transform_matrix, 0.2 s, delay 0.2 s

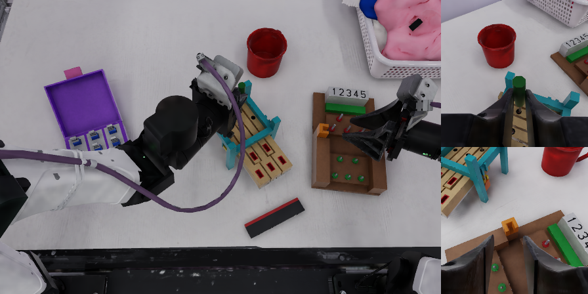R 289 -255 113, 50 83 -25, 85 -52 -1, 33. L 340 -37 151, 79 -60 -13, -60 -80 3, 12. Camera -3 6 699, 40 -1 -92, -1 -100 1
right matrix: 0.139 0.855 0.500 0.289 0.206 -0.519 0.830 -0.255 0.969 -0.013 -0.248 0.113; gripper: 0.033
left matrix: 0.121 -0.604 0.788 0.340 -0.056 -0.796 -0.602 -0.037 0.991 0.029 -0.130 0.151; gripper: 0.012

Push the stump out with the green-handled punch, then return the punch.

right matrix: 0.139 0.855 0.499 0.289 0.204 -0.518 0.830 -0.255 0.969 -0.013 -0.247 0.113; gripper: 0.032
left matrix: 0.133 -0.599 0.790 0.341 -0.073 -0.800 -0.595 -0.037 0.988 0.021 -0.150 0.142; gripper: 0.000
